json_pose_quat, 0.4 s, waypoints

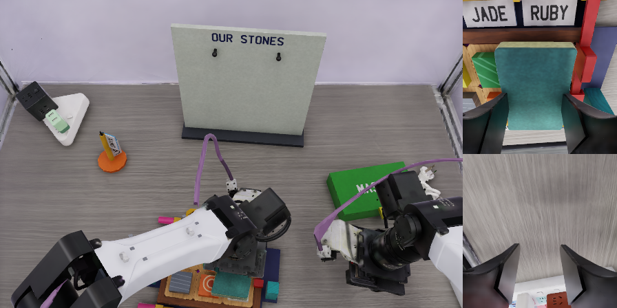R 218 -259 105, 4 27 -96, 99 -13 0, 47. L 249 -10 43, 24 -3 -97, -15 -99 -1, 55. Camera -11 2 861, 54 -1 -84, -1 -100 1
{"right": {"position": [0.218, -0.259, 0.105], "rotation": [0.089, -0.744, -0.655, -0.102], "gripper": 0.047}, "left": {"position": [0.249, -0.010, 0.043], "rotation": [0.007, 0.989, -0.076, 0.124], "gripper": 0.055}}

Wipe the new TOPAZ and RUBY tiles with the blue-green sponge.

{"right": {"rotation": [0.088, -0.741, -0.657, -0.104], "gripper": 0.048}, "left": {"position": [0.266, -0.013, 0.043], "rotation": [0.012, 0.989, -0.066, 0.134], "gripper": 0.014}}
